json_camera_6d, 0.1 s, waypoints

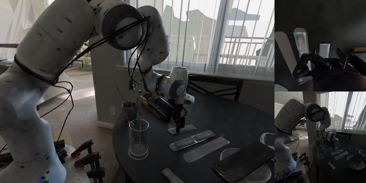R 198 200 888, -1 92 40, -39 -37 84, 89. Camera 562, 1 -92 -39
{"arm": {"position": [0.198, 0.200, 0.888], "rotation": [-0.922, 0.148, -0.357, -0.387, -0.374, 0.843], "gripper": 0.089}}

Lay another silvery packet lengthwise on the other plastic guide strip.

{"arm": {"position": [0.198, 0.201, 0.888], "rotation": [-0.927, 0.139, -0.348, -0.375, -0.369, 0.851], "gripper": 0.089}}
